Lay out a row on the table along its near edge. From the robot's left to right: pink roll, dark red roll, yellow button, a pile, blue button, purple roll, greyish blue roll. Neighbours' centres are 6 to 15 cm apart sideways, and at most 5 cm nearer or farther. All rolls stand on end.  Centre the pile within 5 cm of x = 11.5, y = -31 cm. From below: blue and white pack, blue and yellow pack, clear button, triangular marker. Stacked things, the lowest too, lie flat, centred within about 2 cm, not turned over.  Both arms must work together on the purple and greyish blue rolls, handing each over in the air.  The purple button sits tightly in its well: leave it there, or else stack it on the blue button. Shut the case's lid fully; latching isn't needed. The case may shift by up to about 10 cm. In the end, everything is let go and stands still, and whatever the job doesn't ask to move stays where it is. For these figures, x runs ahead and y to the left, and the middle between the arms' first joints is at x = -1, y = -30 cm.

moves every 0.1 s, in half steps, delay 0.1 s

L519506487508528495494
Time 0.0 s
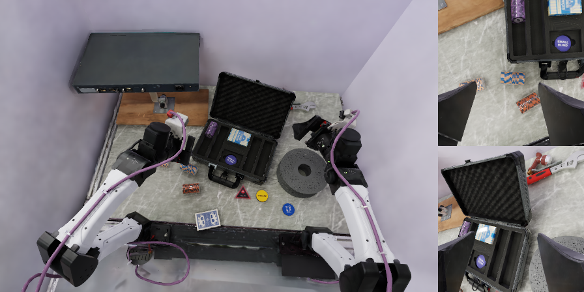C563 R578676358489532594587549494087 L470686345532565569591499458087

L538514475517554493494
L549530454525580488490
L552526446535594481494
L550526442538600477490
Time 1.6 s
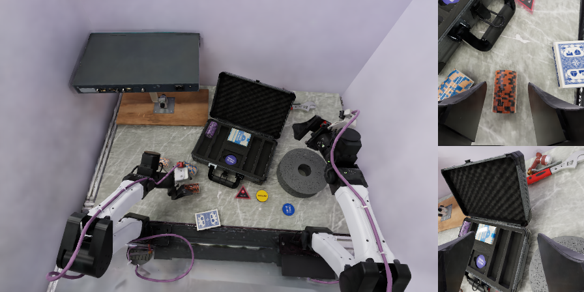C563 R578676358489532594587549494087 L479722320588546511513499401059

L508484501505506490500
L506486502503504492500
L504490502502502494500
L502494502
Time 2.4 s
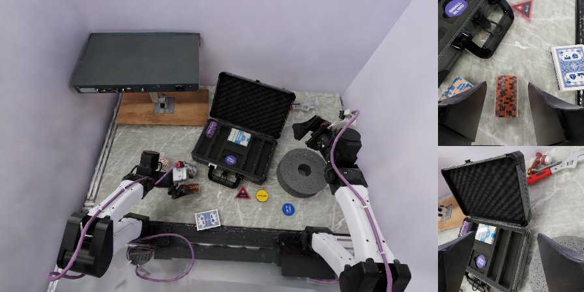C563 R578676358489532594587549494087 L480720320591541509510501401059

L501518512506500500500
L502538524514500499500
L502554520512498499500
L499562508508500499500
L498550502506500500500
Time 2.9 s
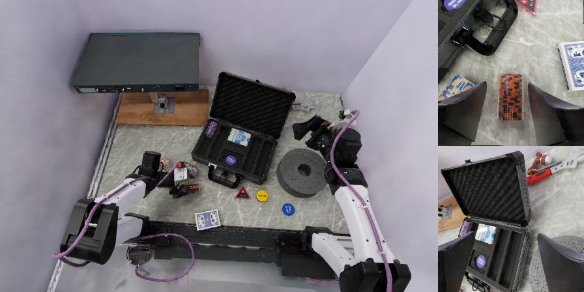C563 R578676358489532594587549494087 L480727321591541510510501401059

L498544502506500500500
L498534496502500502500
L497528488498500502500
L497516490500500502465
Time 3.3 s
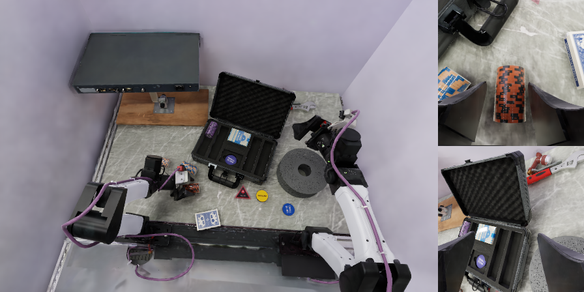C563 R578676358489532594587549494087 L480733322590541510511500401059

L497512490500500502465
L497512490498500502475
L497510492500500502486
L497510492500500502486
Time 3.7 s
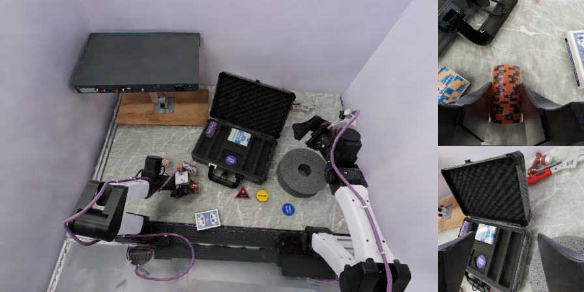C563 R578676358489532594587549494087 L480733321591541510510501401040

L497510492498500502486
L501490484494502500490
L502468476490504497490
L502448478490504499490
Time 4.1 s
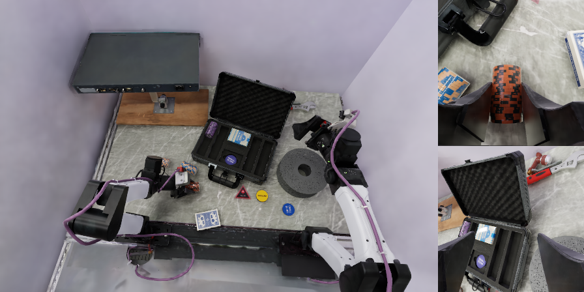C563 R578676358489532594587549494087 L480733320591541509510499401040

L501428488494502498490
L492436497495498514490
L480450502494492531490
L463472491490486559490
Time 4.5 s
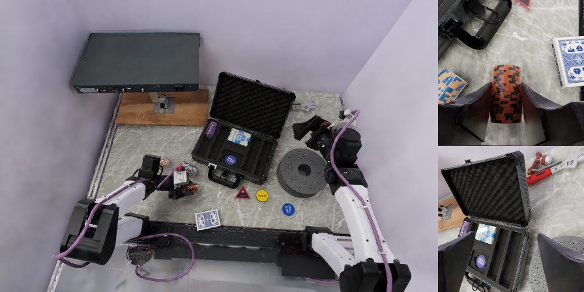C563 R578676358489532594587549494087 L479725319589545510512498401040

L448484480486482577490
L442486474485480587490
L434484477485474591490
L430484475485472593490
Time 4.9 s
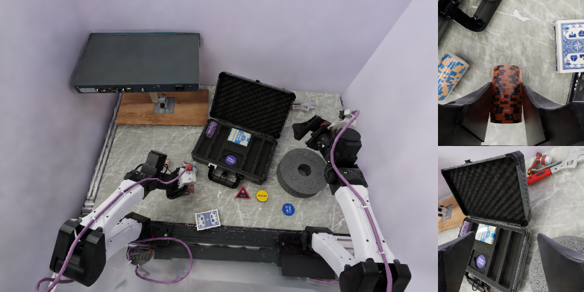C563 R578676358489532594587549494087 L474724316567574510515499401040

L428480473487472593490
L428478471485474593490
L423476468485474593490
L423472466485476595490
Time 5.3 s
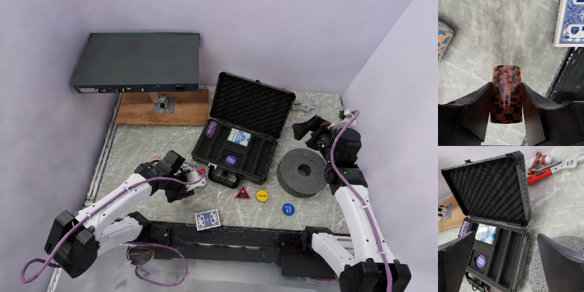C563 R578676358489532594587549494087 L468723310530595504520498402040

L423466464485478595490
L427464465485480593490
L429462467485482591490
L444472474488484579490
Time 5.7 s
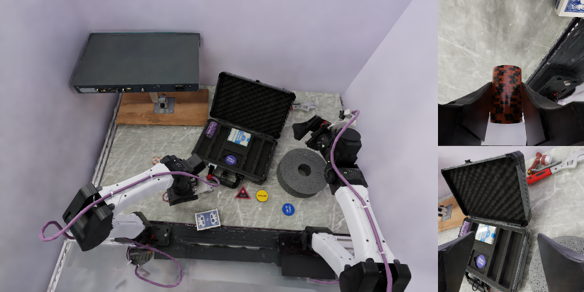C563 R578676358489532594587549494087 L462723305490599493526496403040

L456480481491488569490
L469498488496492548490
L478510496499496534490
L480500500502500524490
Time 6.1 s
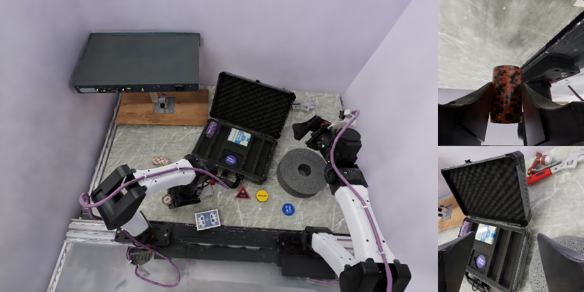C563 R578676358489532594587549494087 L459727303468593485531495405040

L482492501505500518490
L480482500505502516490
L476478498503502516490
L474476498503502516490
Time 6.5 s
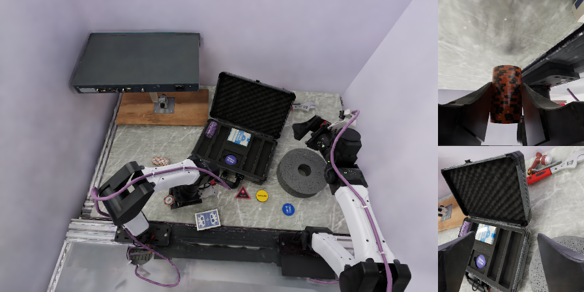C563 R578676358489532594587549494087 L460729303467593486531496405040

L474476496503502516490
L476476496501502516490
L477478494499502514490
L481480493499500510490
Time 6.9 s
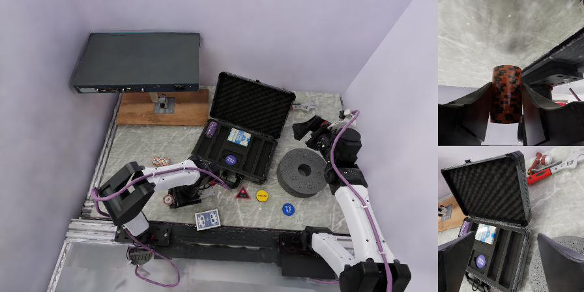C563 R578676358489532594587549494087 L458728303463592488531500405040

L488484495498500506490
L496490498
L502494500
L504496502
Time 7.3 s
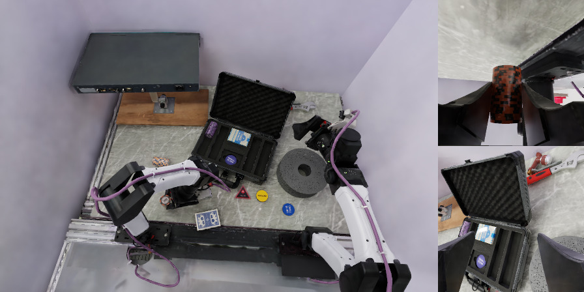C563 R578676358489532594587549494087 L456726302459590487531500405040

L506498502
L504500502
L504500502
hold
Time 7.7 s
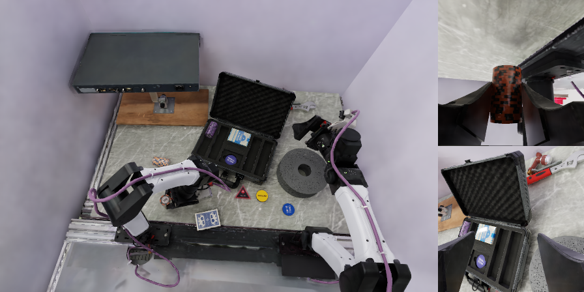C563 R578676358489532594587549494087 L456725303460591487531500405040

hold
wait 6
L508520503500500498490
L515536507502500496490
L512550505
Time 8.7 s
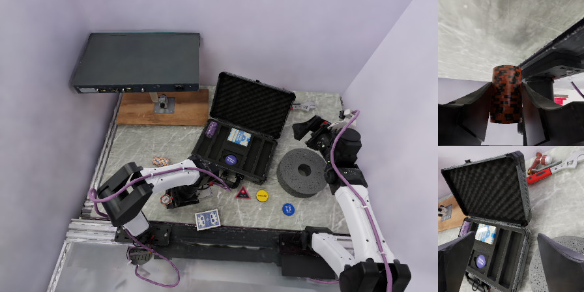C563 R578676358489532594587549494087 L457726303461591488531501405040

L508560501
L500554496
L493546490496500504490
L493536490
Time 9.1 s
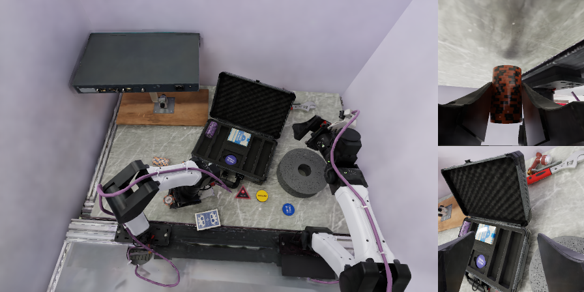C563 R578676358489532594587549494087 L459732304463592489531501405040

L491532491496500504490
L489526489494500504490
L487522489494500504490
L487520489494500504490
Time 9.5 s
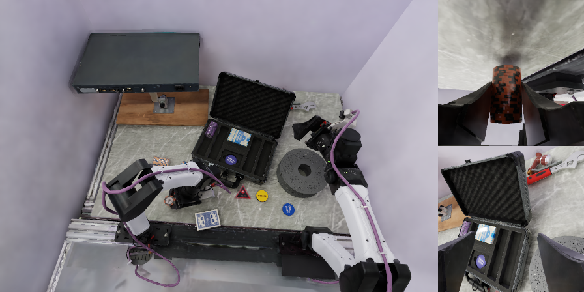C563 R578676358489532594587549494087 L459733304463592489530501405040

L487518489496500506490
L487518489494500506523
L487516489494500506523
L489514491496500504520
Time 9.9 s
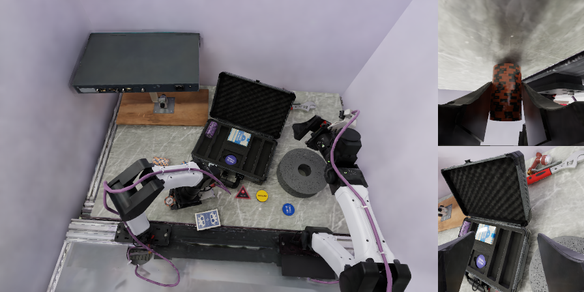C563 R578676358489532594587549494087 L458734304461591488530500405060

L496510494
L489464491496498504500
L481420483491498511500
L501378482494496502500
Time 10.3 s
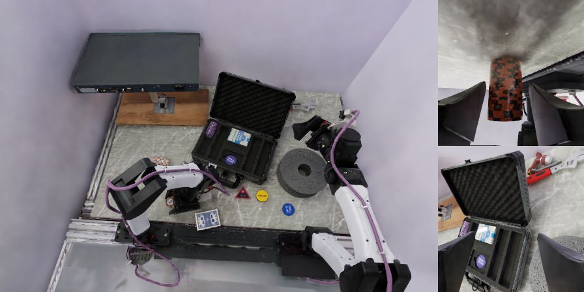C563 R578676358489532594587549494087 L455733301457589484530498405061

L527348488503494492500
L589372483514496467507
L632408472518498452507
L663468455518502444513
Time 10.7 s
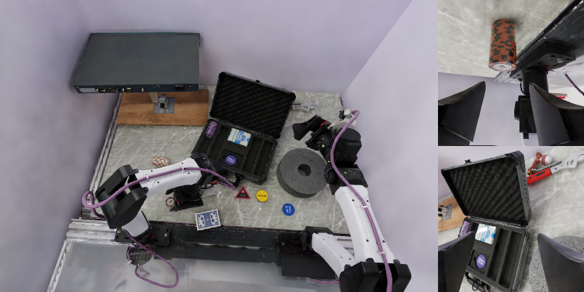C563 R578676358489532594587549494087 L465715301467594491528501404068

L679508452517504439508
L671534457515502439513
L668546465514502441508
L619554479507500457507
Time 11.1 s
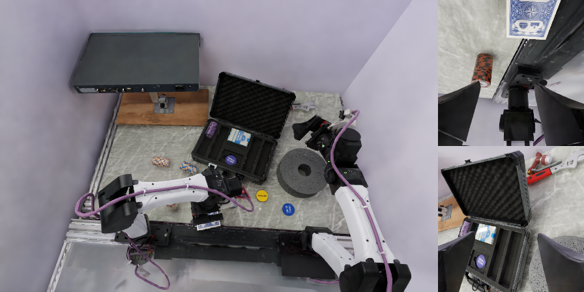C563 R578676358489532594587549494087 L486718292487599499521502402082

L573560484504500476500
L540544495501498486500
L528524498501498488500
L530508504501498486500
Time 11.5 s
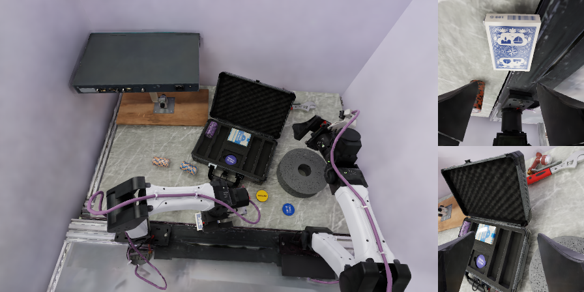C563 R578676358489532594587549494087 L491725290492600500520501402084

L528502502501498486500
L522500502501498488500
L520500500501498490500
L518498501501498492500
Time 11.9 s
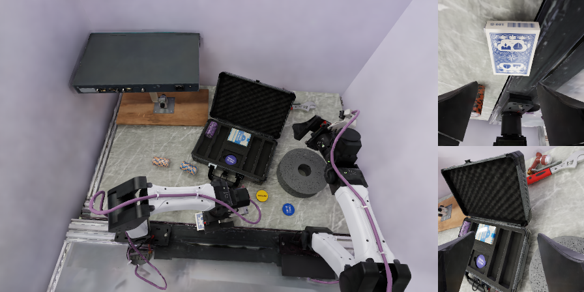C563 R578676358489532594587549494087 L493726291495600500520501402084

L514498499500498494500
L508496499
L506496500
L504496500
